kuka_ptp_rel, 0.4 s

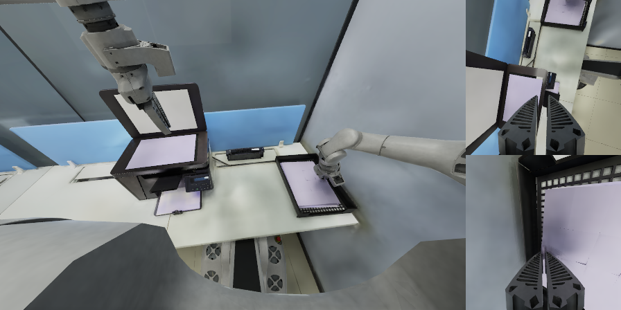R joints -13 -64 -84 -95 -75 52 58, 369 -455 40, 28 -42 -86, -13 88 -47, 7. L joints -102 59 148 -131 -63 69 -56, 246 268 451, 16 -3 -99, -92 -36 -14, 24. Base. Head 3 45. Camera -112 28 687, 71 6 -70, 5 -100 -3

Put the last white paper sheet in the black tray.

R: PTP_REL {A1 0.04, A2 -0.08, A3 -0.05, A4 -0.10, A5 0.04, A6 -0.03, A7 0.03}
R: GRIP(0.0)
L: GRIP(25.0)
